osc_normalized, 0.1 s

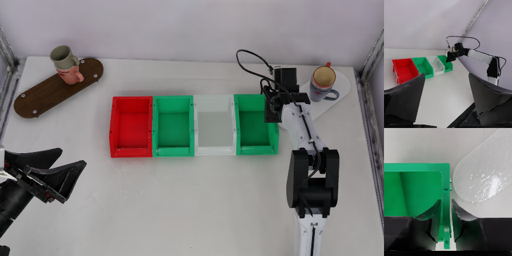R 546 -273 56, 55 4 -84, 7 -100 0, 18. L 204 203 413, 85 -51 14, -51 -72 47, 83. Camera -179 -64 1196, 51 2 -86, 5 -100 0

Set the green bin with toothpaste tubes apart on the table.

[0.000, -0.002, 0.009, -0.005, 0.005, 0.000, 1.00, 0.000, 0.000, 0.000, 0.000, 0.000, 0.000, -1.00]
